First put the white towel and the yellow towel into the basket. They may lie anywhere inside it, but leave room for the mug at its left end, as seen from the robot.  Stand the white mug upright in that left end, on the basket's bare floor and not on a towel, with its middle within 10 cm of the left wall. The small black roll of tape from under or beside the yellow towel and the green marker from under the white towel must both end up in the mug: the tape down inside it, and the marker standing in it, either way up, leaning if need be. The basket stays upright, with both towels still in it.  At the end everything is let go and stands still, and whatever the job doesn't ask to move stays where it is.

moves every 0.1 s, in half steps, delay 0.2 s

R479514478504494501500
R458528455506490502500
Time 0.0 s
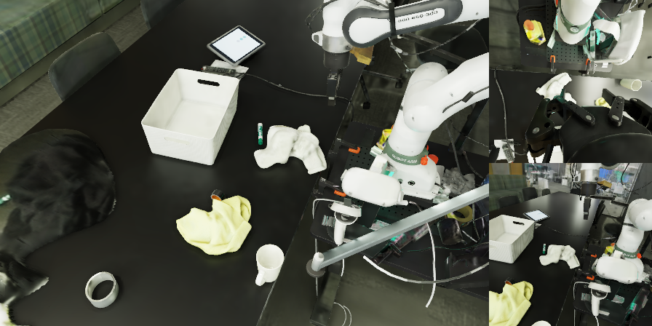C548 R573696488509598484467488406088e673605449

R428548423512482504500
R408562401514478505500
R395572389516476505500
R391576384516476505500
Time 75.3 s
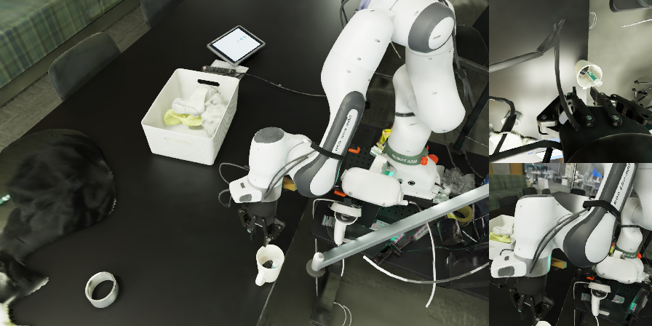C548 R512742387496597475586491450040e590605450

R500552500499500502490
R500576500499500502493
R496590499
R494588498
R490580497
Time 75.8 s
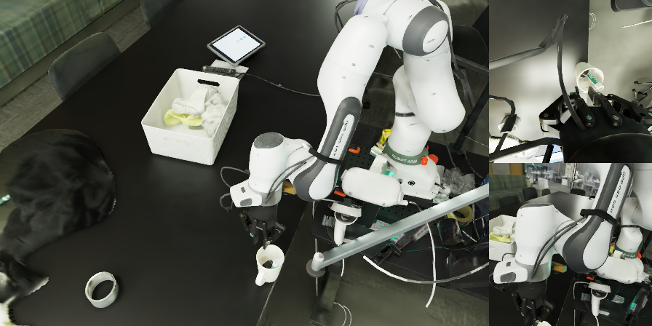C548 R513747387497597475586490449030e588606449

R488564496498498506500
R488554496498498506500
R488534496500496507500
R487518498500496507500
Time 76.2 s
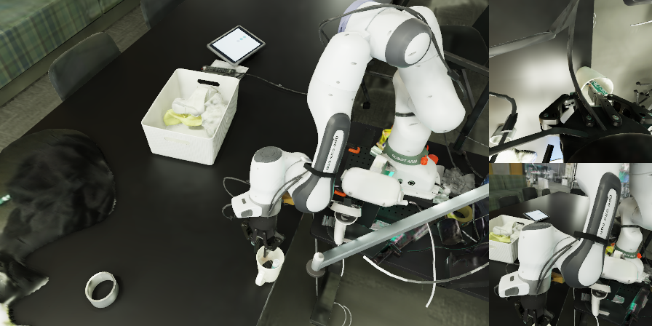C548 R514760387498597475585489449030e579613447

R487506498500496507500
R488498499500498507500
R490498500498498506500
R493500500498498506500
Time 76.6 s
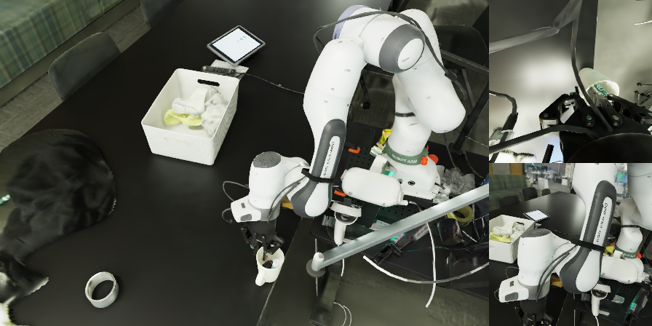C548 R513764387498597475585489449030e577616446

R496500502
hold
hold
R505500504
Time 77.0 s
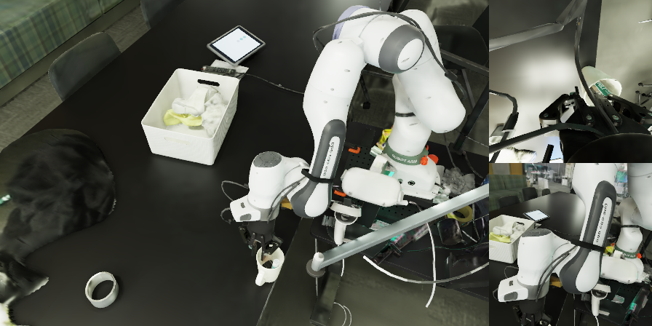C548 R512763386496597475586491450030e577616446

R505500504
R503498502
hold
hold
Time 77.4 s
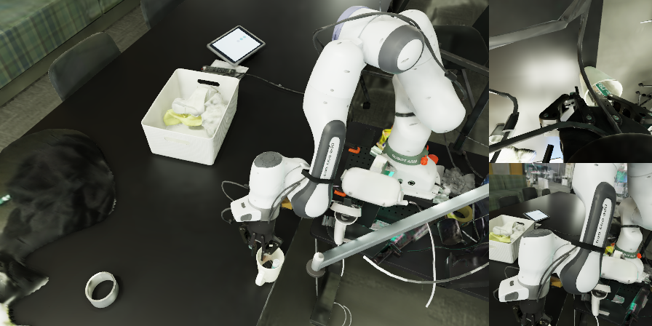C548 R512764387495597475586491450030e577616446

hold
hold
hold
hold
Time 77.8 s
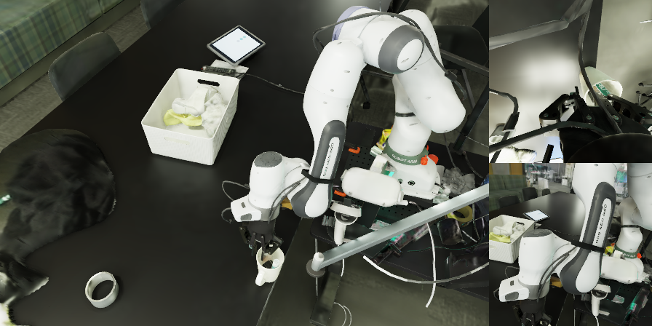C548 R512764387495597475586491450030e577616446

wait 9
R503500500500500500470
R501500498500500500470
R501500498500500500474
R501500498500500500484
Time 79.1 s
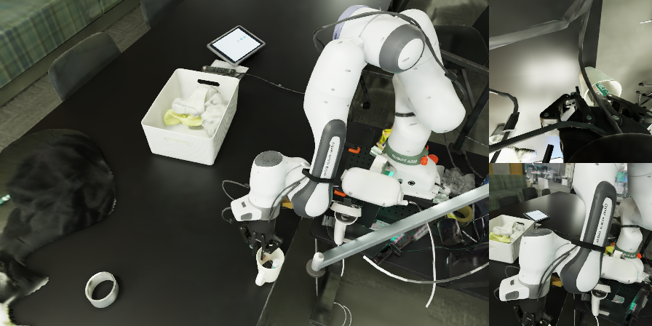C548 R512763387495597475586491450022e577616446

R500500500500500500493
R500500500500500500494
R500500500500500500494
hold
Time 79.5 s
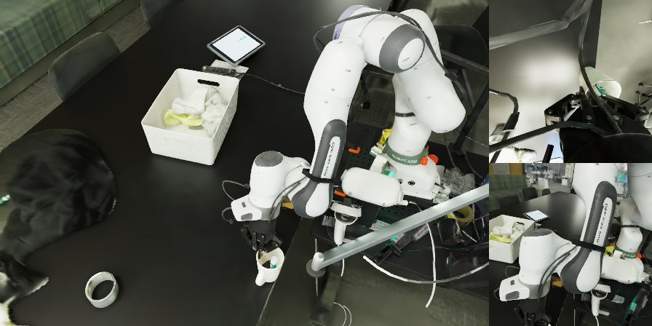C548 R512763387495597475586491450007e577616446

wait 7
R498468503
R495434506
R483394530500512500494
R473364554501522498494
R464350580501532498494
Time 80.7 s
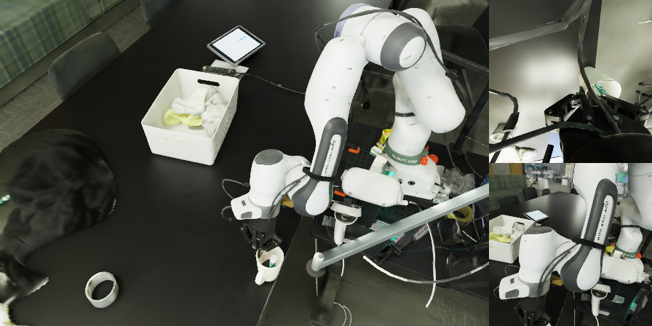C548 R512762387495597474586491450007e578615447

R461348598501536498494
R459358611501540498494
R455370616502542497494
R452384621502542497494
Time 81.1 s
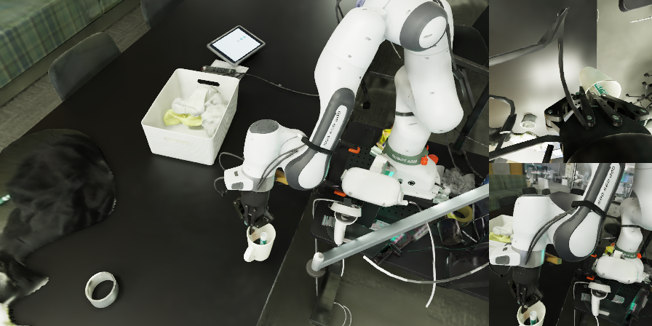C548 R505741398491596475579492439007e590604453

R446394622500544497494
R440408627500544497494
R435416631500542497494
R425428634500542497494
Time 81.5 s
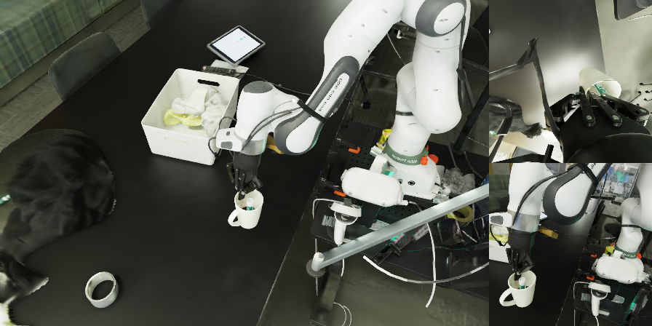C548 R497726417486597478565492424007e600598459

R419438636500542497494
R415452638501540498494
R412462641501538498494
R408476644501538498494
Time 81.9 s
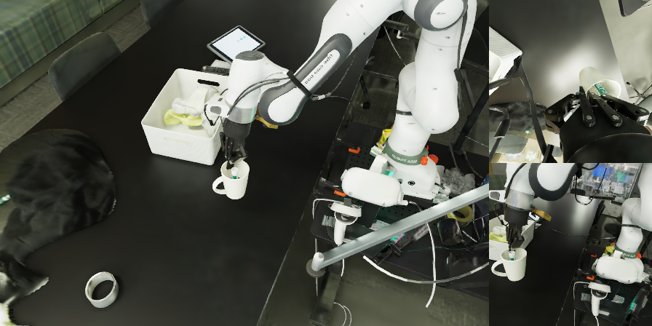C548 R488717439482596481548491413007e602597463

R403490644500538497494
R400498645501538496494
R397502645501536496494
R394504646501536496494
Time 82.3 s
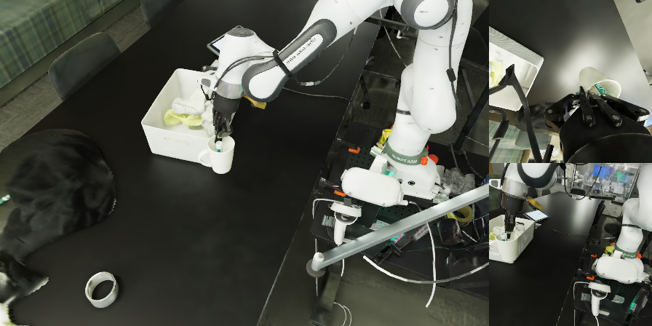C548 R479713462478596484531491405007e599598467

R393502647502536497494
R392502649502538497494
R392502652502538497494
R392504652502536497494
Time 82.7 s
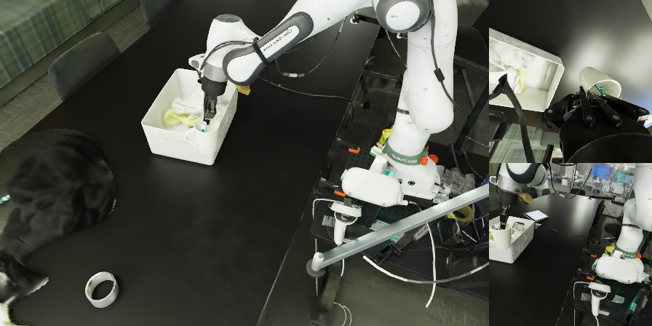C548 R468713484476596487513490401007e590603472

R391504653502536497494
R397504643502534497494
R402506632502532497494
R413506607502526497494
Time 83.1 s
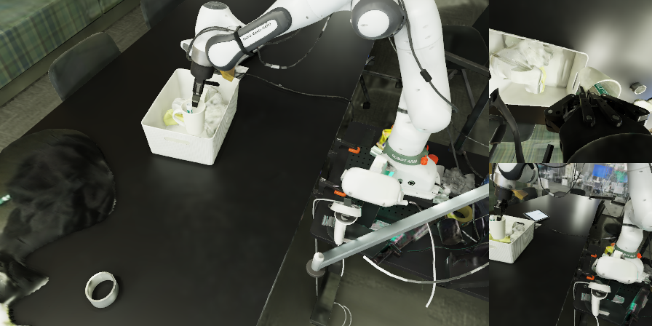C548 R457714507474596492495490401007e581611478

R420504590502522497494
R437502556502516497494
R453500530502510497494
R466498513502506497494
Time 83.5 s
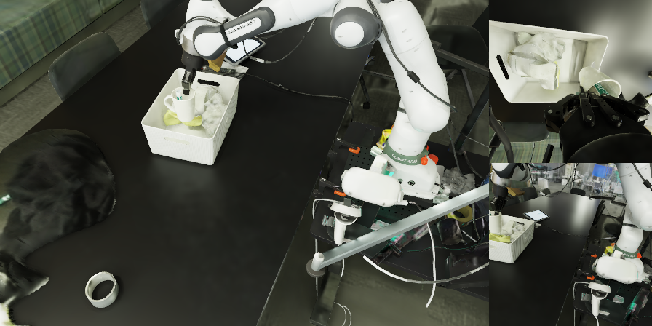C548 R449714522474596495484490402007e573619483

R475498504
R479496502
R480496503
R482496504
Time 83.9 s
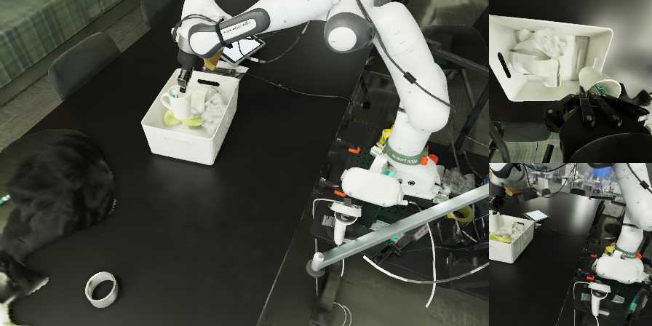C548 R445715525474597495481490402007e570623484

R484494505
R489494505
R496494502
R499496502
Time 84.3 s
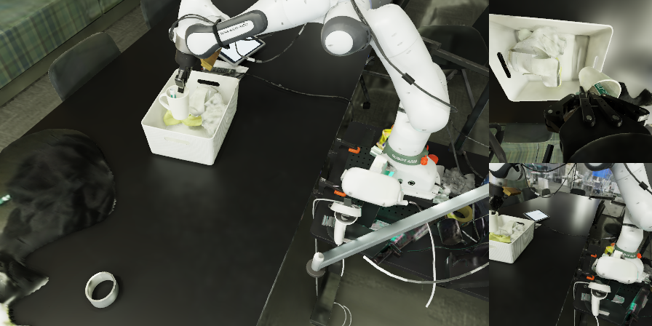C548 R443715525475597496479491403007e568625484

hold
hold
hold
hold
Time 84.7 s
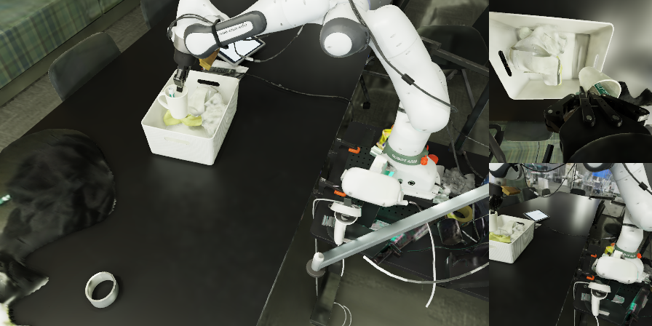C548 R443714526475597497479492403007e568626484

R504502498
R504530498
R504558498
R504586498
R500602500
R497608498
R494606495500498507494
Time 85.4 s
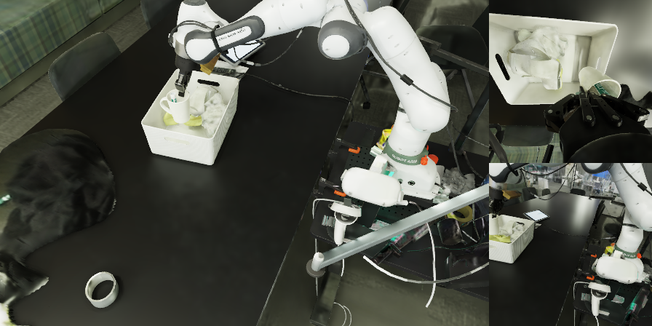C548 R444722526477597497479492403007e566628484

R493602493500498507494
R493598493497498508494
R493596493497496508494
R492596494497496508494
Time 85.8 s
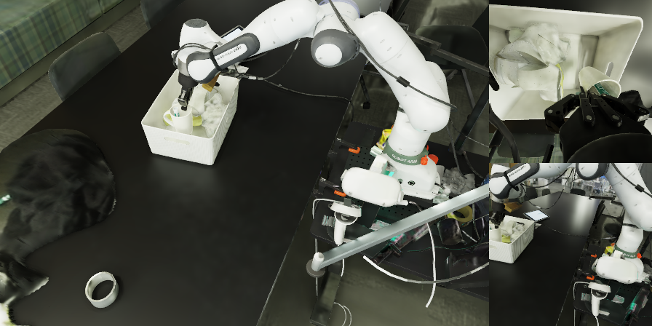C548 R444739526478598498478493403007e563635485

R492588497496496509494
R490580497496496509494
R488558499496498509494
R486542499496498509494
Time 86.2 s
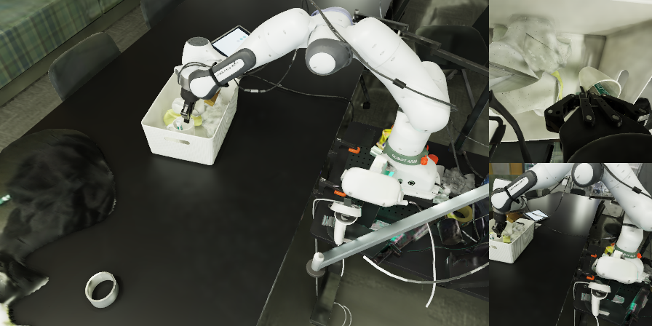C548 R445754526479598499478494403007e560641486

R484530498496498509494
R484524498496496509494
R484516498496496509494
R486508499494498508494
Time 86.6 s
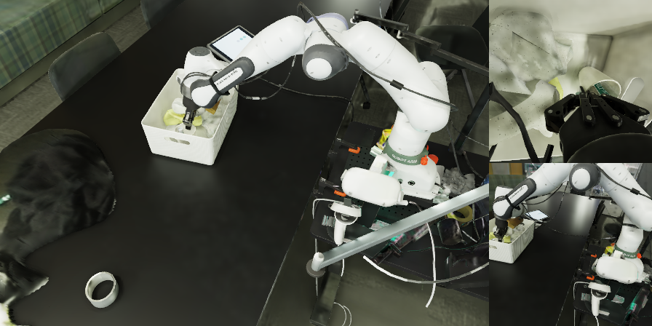C548 R445761526479598499478494403007e558645486

R486506499494498508494
R487506498494498508494
R490506497495496506494
R490506497495496506494
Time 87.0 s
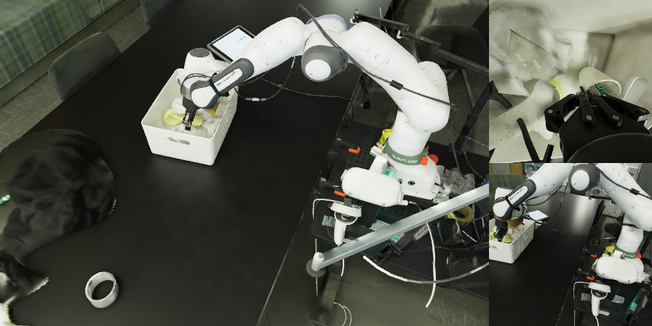C548 R445762526478598499478494403007e558646487

R491506499495498506494
R494504498
R497504498
hold
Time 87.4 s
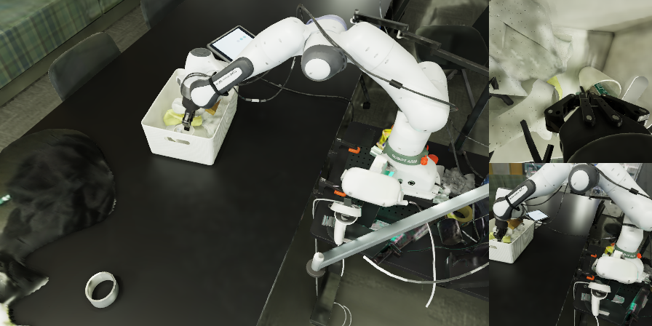C548 R444762526476597497479491403007e558647488

hold
hold
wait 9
R503502500501500498522
R503502500501500498522
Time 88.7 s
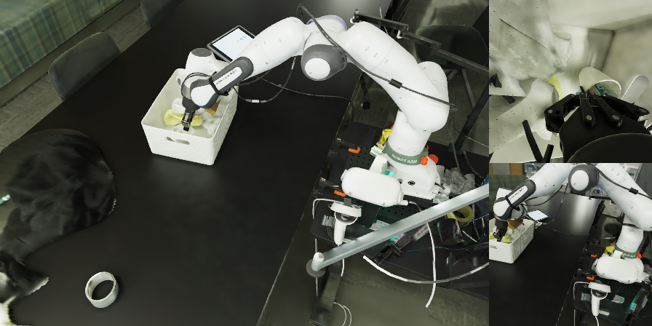C548 R443762526475597496479491403007e558647488

R503502500501500498520
R502498501501500498510
R501496506
R503494507
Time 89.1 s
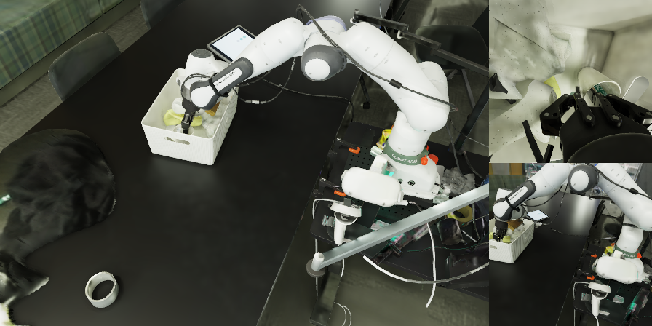C548 R443763525475597496480491402028e558648488

R503494507
R503494507
R501494506
R502496504
hold
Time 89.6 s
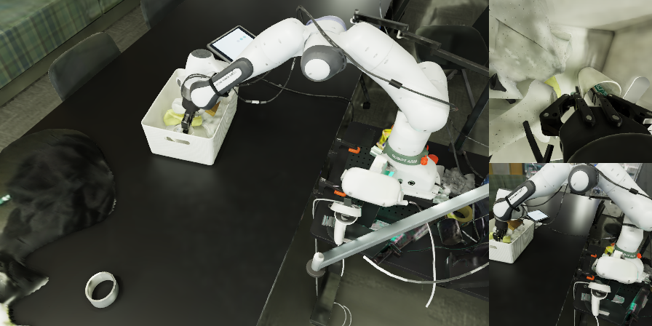C548 R443763525475597496480491402028e558648488

hold
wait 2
R504466498
R504434498
R504388498
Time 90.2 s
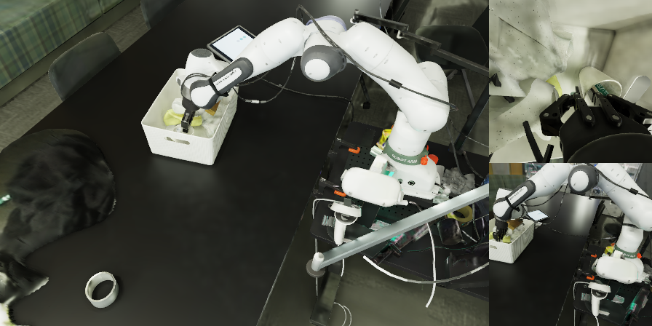C548 R443763526475597497480491402028e558647488

R507356497
R516336495
R526328492
R562342479
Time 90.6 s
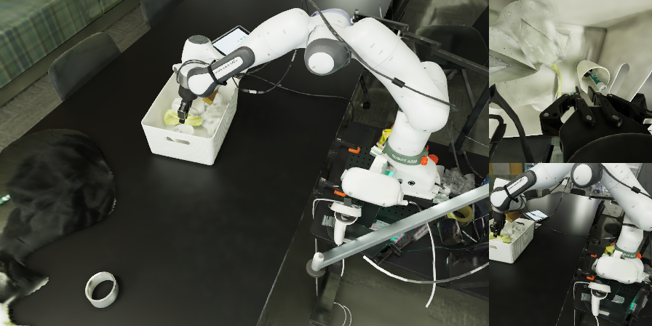C548 R441747526474596497480491402028e561640487

R595360468
R637396454
R667422443
R681444438
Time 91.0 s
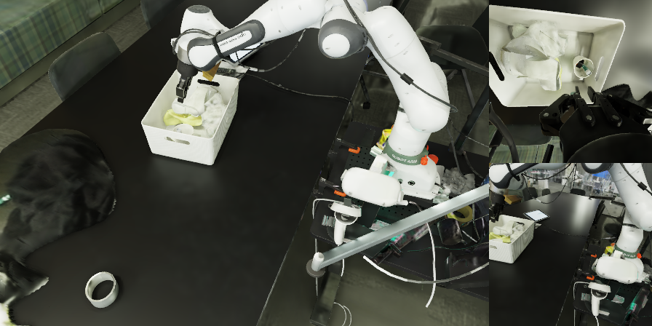C548 R443725526473596497480491402028e567628485

R681454438
R664462444
R645466450
R602478465
